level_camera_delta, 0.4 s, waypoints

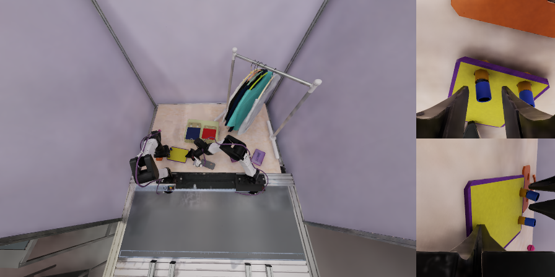R -201 943 338, -81 43 -40, -52 -85 12, 0. L -351 915 350, -10 99 -3, -15 2 99, 38. Camera 962, -3 88 47, 100 3 0

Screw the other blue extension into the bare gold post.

R503507498498501497500 L502498501486497518498
